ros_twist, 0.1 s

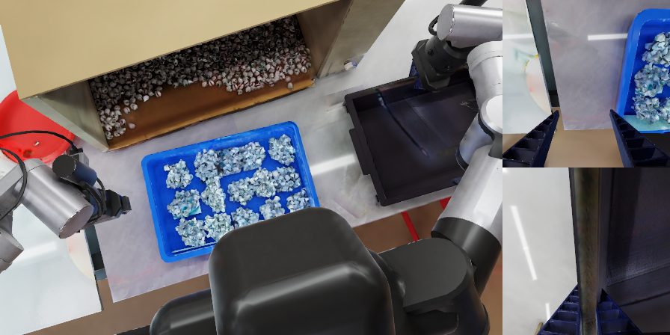R 395 -499 29, 0 1 -100, -100 1 0, 16. L 278 276 143, 1 0 -100, -3 -100 0, 69. Camera 134 1 1095, 16 -5 -99, -29 -96 0

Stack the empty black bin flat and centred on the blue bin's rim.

right_twist: {linear: {x: 0.000, y: 0.000, z: 0.000}, angular: {x: 0.00, y: 0.00, z: 0.00}}
right_gripper: {position: 0.000}
left_twist: {linear: {x: -0.081, y: 0.208, z: 0.040}, angular: {x: 0.00, y: 0.00, z: 0.00}}
left_gripper: {position: 0.068}
